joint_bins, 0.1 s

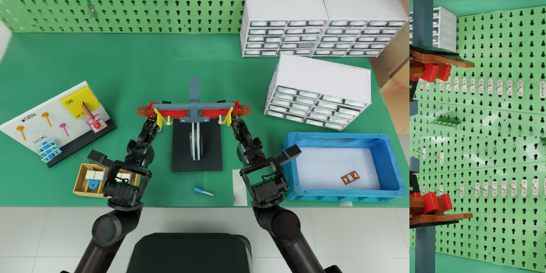R joints 5 -24 22 -125 -108 -11 -20, 509 -101 306, 92 39 0, 0 0 -100, 19. L joints 11 22 -17 -129 104 -12 22, 497 141 309, 96 -27 0, 0 -1 100, 20. Camera 138 -19 990, 43 1 -90, 2 -100 0

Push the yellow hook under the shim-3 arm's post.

128 128 128 128 128 128 128 47 128 128 128 128 128 128 128 46
